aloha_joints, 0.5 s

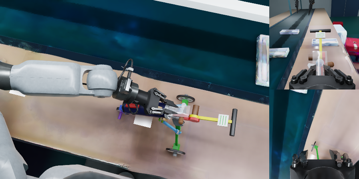R joints 110 23 -148 83 -136 -28 80, 420 -430 359, 11 43 -90, -91 -32 -26, 63. L joints -19 -45 72 -117 -64 13 14, 334 -129 261, 1 -90 -43, -100 -2 0, 21. Camera 136 -28 1060, 28 7 -96, 24 -97 0
[-0.327, -0.778, 1.261, -2.038, -1.124, 0.227, 0.251, 0.24, 1.913, 0.407, -2.577, 1.440, -2.377, -0.485, 1.394, 0.70]

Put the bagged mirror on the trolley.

[-0.298, -0.754, 1.248, -2.033, -1.092, 0.210, 0.281, 0.11, 1.913, 0.407, -2.577, 1.440, -2.377, -0.485, 1.394, 0.69]
